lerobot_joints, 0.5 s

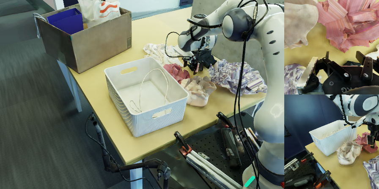R joints -13 47 -2 -89 0 142 68, 704 -186 65, 10 -4 -99, 99 14 9, 79. Camera -217 604 878, 68 -35 -65, -46 -89 0
{"j1.pos": -13.1, "j2.pos": 47.2, "j3.pos": -1.7, "j4.pos": -89.2, "j5.pos": 0.3, "j6.pos": 142.4, "j7.pos": 67.6, "grip.pos": 90}

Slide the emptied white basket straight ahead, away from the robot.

{"j1.pos": -13.3, "j2.pos": 46.2, "j3.pos": -1.2, "j4.pos": -90.6, "j5.pos": 0.4, "j6.pos": 142.6, "j7.pos": 67.6, "grip.pos": 90}
